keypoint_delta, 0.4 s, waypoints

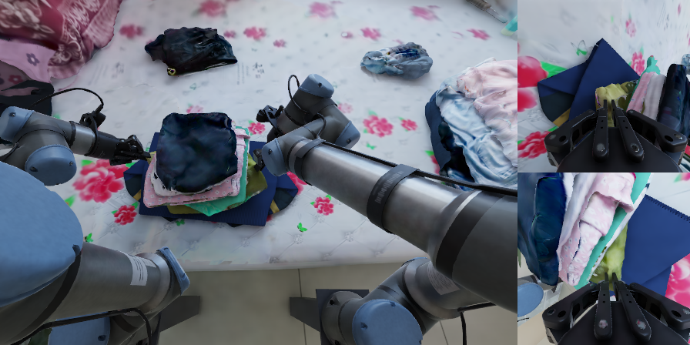R 25 631 357, -43 87 -22, 73 48 48, 9. L -354 638 395, 48 83 28, 76 -56 34, 10. Camera 762, 3 88 47, 100 -4 0

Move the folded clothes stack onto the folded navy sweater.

R501512501507503501493495491 L500512501493507494508496500
